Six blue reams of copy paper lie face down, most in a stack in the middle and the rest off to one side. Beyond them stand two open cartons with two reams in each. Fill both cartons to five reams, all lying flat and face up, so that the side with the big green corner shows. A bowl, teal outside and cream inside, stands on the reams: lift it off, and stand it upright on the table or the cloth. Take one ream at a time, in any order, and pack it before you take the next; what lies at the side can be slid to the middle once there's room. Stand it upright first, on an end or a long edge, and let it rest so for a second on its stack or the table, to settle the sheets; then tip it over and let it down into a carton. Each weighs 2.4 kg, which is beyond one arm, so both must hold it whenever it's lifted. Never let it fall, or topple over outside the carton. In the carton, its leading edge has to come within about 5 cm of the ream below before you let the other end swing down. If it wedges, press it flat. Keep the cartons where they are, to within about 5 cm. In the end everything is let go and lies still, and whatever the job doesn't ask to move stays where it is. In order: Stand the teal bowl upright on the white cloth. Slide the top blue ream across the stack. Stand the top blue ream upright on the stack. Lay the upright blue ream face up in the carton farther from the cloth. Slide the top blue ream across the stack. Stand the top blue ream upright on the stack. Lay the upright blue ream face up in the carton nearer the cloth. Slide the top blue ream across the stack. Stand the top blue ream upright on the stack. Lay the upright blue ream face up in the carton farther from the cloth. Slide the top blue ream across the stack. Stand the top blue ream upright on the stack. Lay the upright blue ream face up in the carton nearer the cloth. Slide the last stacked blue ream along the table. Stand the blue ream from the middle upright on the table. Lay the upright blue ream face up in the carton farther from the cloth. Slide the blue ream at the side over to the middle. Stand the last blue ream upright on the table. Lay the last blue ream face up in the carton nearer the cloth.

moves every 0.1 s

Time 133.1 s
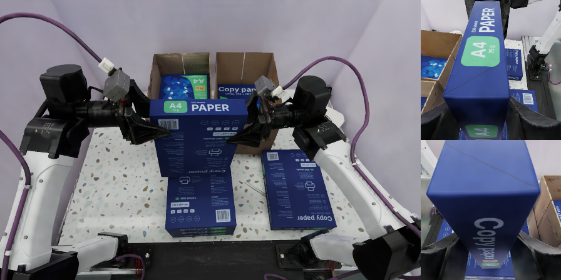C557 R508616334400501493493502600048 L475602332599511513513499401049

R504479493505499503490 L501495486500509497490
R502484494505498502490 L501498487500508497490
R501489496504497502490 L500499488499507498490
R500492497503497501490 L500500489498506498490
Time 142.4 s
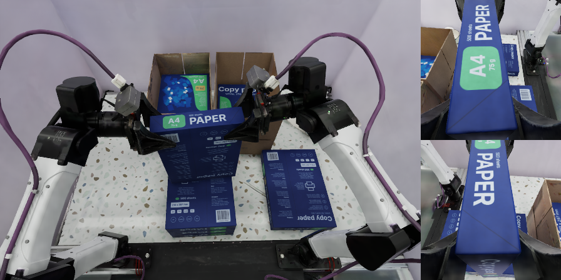C557 R506609331401511489489499599048 L478609329599513508508500400049

R502509501497501497460 L500505502500497502460
R501509501497501497460 L500505502500497502460
R501509501497501497460 L500505503500497502460
R502501501498501497490 L500496502
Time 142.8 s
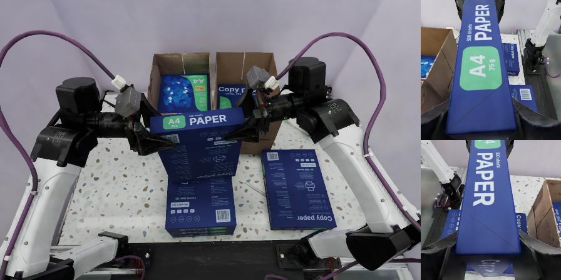C557 R506609331401512489489499599048 L478609329599514509509501400049

R503492501499502497490 L501487502501498501490
R505483500 L503479502501499501490
R507475497501503499490 L505471501503500501490
R509467494503503501490 L507463498505501499490
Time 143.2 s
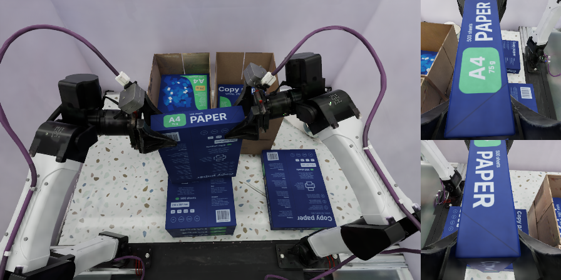C557 R506609332402517489489502599048 L479609330598518510510499401048

R511460490505503502490 L509456494507502498490
R512453486508503504490 L510450491510504496490
R513447485511503505490 L511443490513504495490
R515441484515504507490 L512438491517505493490
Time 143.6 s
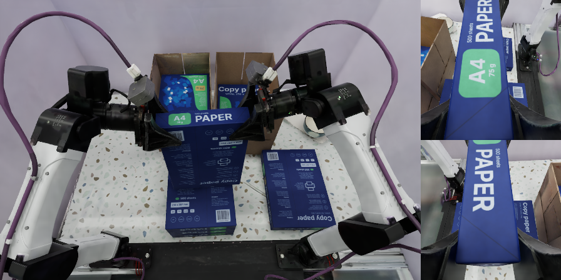C557 R509607330403522491493509599048 L482607329597523506508492401048

R515436485519504508490 L513434491520506491490
R515436485520505509490 L513434492521507490490
R516437483521506509490 L513436492521508490490
R513443485520505509490 L511442492520507490490
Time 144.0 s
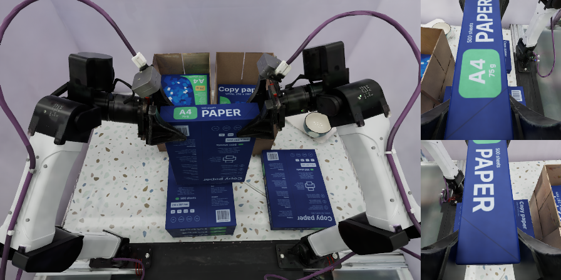C557 R513601328403522496498506600048 L486601328597524503504495400048

R510447485519504508490 L508446492520506489490
R507449486519503508490 L505448491519505488490
R505449487519502509490 L503449491519505488490
R505450488520502509490 L503449492519505488490
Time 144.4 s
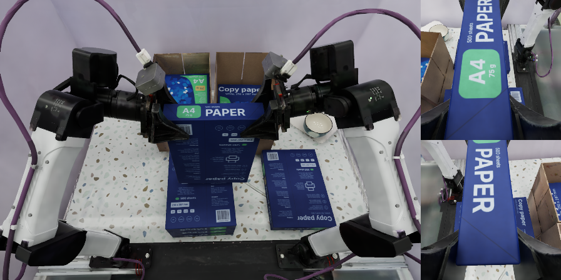C557 R514600327403523499500505600048 L487600328597525500502495400048

R505450488520502509490 L503449493520505488490
R506449488520502509490 L504448493520505488490
R506448487521502509490 L504448492520505487490
R506448487521502509490 L504448492520505487490
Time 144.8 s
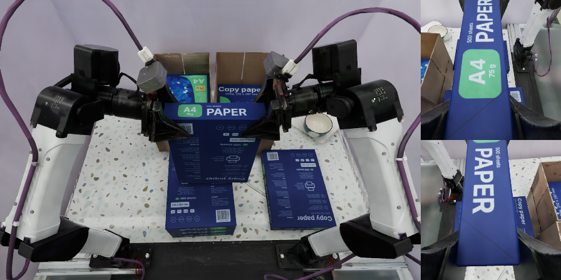C557 R515599327403524500501505600048 L488599328597525499500496400048

R505449488521502510490 L503449493520505487490
R505449488521502510490 L503449493520505487490
R505448488521502510490 L503449493520505487490
R505449489521501510490 L503449493520505487490
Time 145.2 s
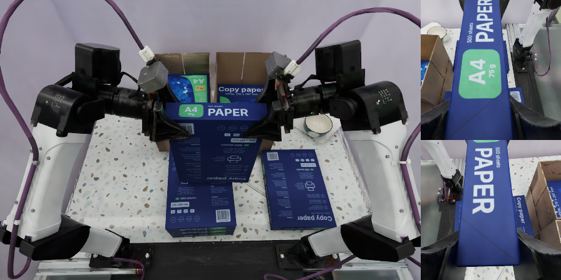C557 R516598326403524501503504600048 L488598327597525498499496400048

R504450489520501510490 L502450493520504487490
R504450489520501510490 L502450494520504487490
R503450489520500510490 L501451493520504486490
R503450489520500510490 L501451493520504486490
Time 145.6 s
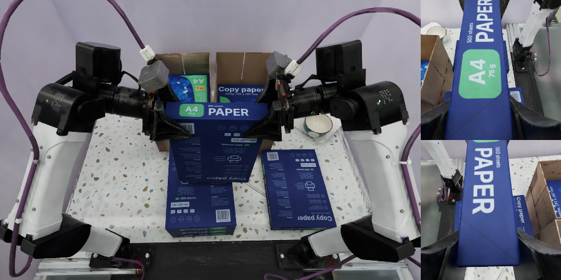C557 R516598326403524502503504600048 L489598328597526498499497400048

R503450489520500510490 L501451493519504486490
R503452490520500510490 L501452494519504487490
R502456492519499510490 L500455494518503488490
R500463496517498509490 L500462496517503489490
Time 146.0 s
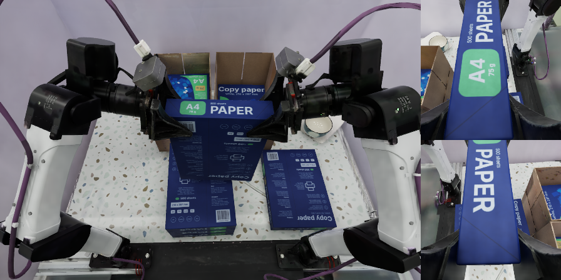C557 R517592322402521505505499600048 L490592325598521496496501400048

R498472502515498507490 L499472502515502491490
R497480507513497506490 L498479505513500493490
R497483510513497505490 L497481507513499494490
R497483509514497505490 L497482507513499494490
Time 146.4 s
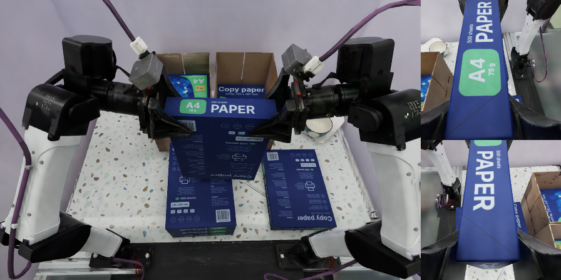C557 R518590322402519506506498600048 L490590324598519495494503400048

R497485509513497504490 L497483506513499494490
R496487508512497504490 L498485505511499495490
R497489506510497503490 L498488503510499496490
R497491505508498503490 L499491503508499497490
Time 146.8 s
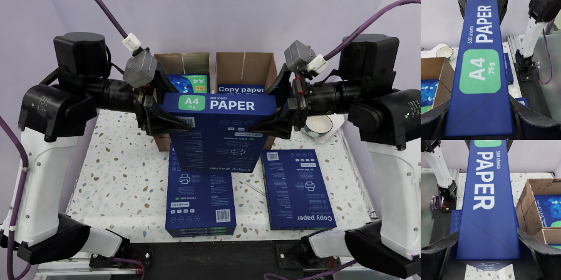C557 R517588323402517506505493600048 L490587325599516496495508400048

R498494504506498502490 L500494502506500498490
R498495504505499502490 L500496502505500499490
R498496504505499501490 L500497502505500499490
R498496504504499501490 L500497502505500499490
R498497504504499501490 L500497502505500499490
R498496503504499501490 L500497502504500499490
R498497504504499501490 L500497502504500499490
R498496504504499501490 L500497502505500499490
R498497504504499501490 L500497502505500499490
R498496504504499501490 L500497502505500499490
R498496503504499501490 L500497502505500499490
R498496504504499501490 L500497502504500499490
R505487500510500501490 L507488500510502498490
R511478497515501501490 L515480497515503498490
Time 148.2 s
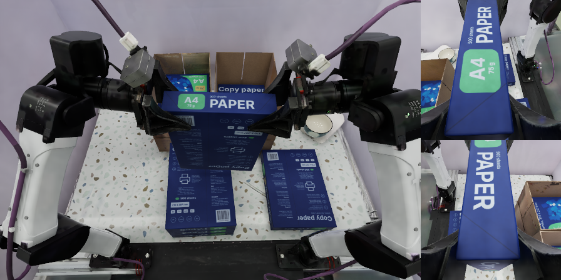C557 R517586323401515506505490599048 L490585325599515497495511401048

R513475495522501500490 L517476497523504496490
R513478496527502499490 L517480499527506496490
R508488501528501498490 L513491503529505497490
R505493503530501497490 L511495505531505497490
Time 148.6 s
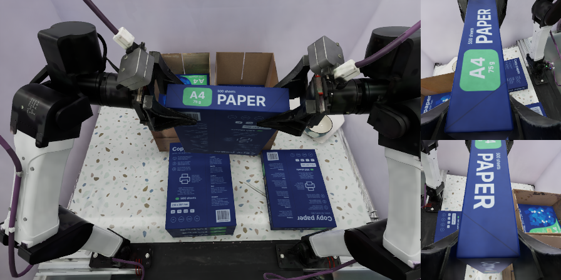C557 R521580321401513510506473596048 L493579324599513497493528404048

R503492502534501496490 L509494503534506496490
R502490500537501496490 L508492502537506494490
R501489500539500496490 L508491501539506493490
R499488500541499496490 L506490500541505493490
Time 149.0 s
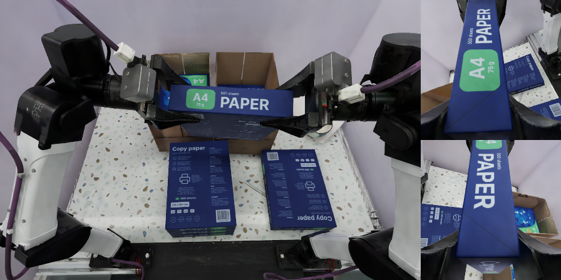C557 R522580321402512514507456589048 L494579324599512496491545411048

R498486500543498496490 L505487498543505492490
R497484500546498495490 L504485497545505492490
R497483501548499495490 L504484498548504491490
R497482503550499494490 L505483499549504490490
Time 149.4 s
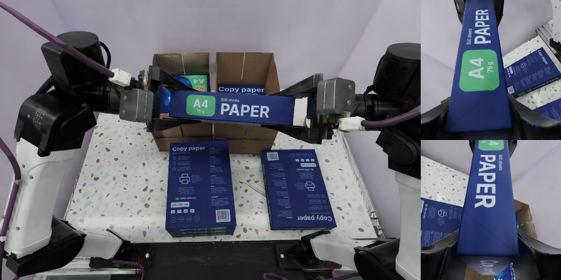C557 R523580319402512516505439579049 L495579323599511494489563423049

R499483507551501494490 L508484502550503490490
R502482511553501493490 L510484506552502490490
R508483520552504494490 L516485514551501491490
R514483529551506495490 L522486520551500493490
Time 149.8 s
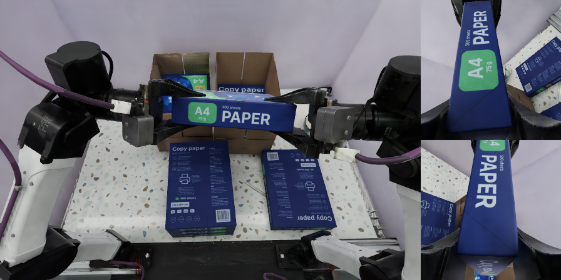C557 R524581319402511518503423564049 L496581323599510494488578438049

R519485536548508497490 L526486526547500495490
R523485542545510498490 L529486529544501497490
R526484547541512499490 L531486532541502498490
R527481549540514499490 L531484531540502498490
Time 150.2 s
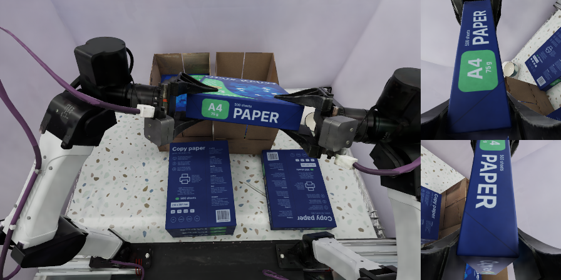C557 R530585326403506523508417555049 L502583330599514493484584448049

R527479549539513498490 L530484529538501498490
R526478547537513498490 L528484525536501498490
R522475540534513497490 L523483520534500497490
R521474538532513497490 L522485517532500497490
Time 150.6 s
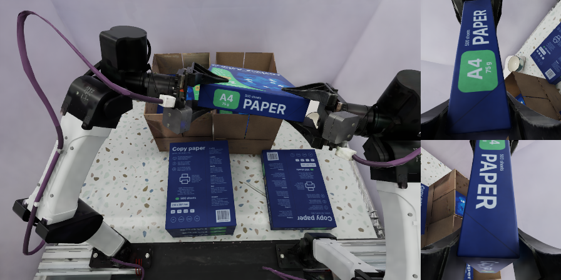C557 R534588333403502526512414550049 L507585338598518494481586453049

R520474536531513496490 L520486515531501497490
R521475537530513496490 L521488515530501497490
R521476538530514495490 L521490516529502497490
R519477538529514495490 L520491514528502497490
